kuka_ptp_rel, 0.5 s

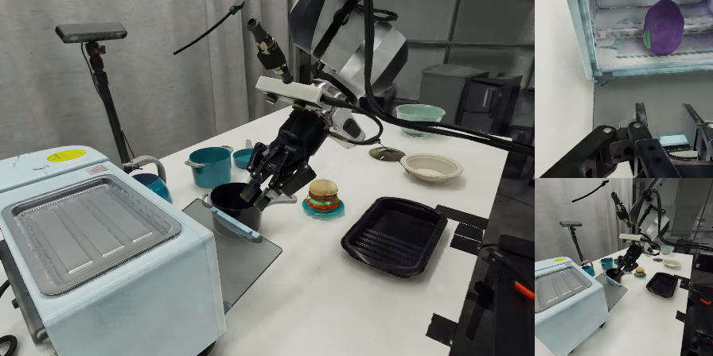R joints 1 15 -3 -128 76 129 47, 574 128 157, 25 74 -63, 95 -31 2, 34. Camera 294 502 435, 50 -74 -46, -84 -55 -3

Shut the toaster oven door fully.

PTP_REL {A1 -1.12, A2 7.43, A3 -0.42, A4 0.39, A5 3.63, A6 2.09, A7 -8.19}
GRIP(0.0)
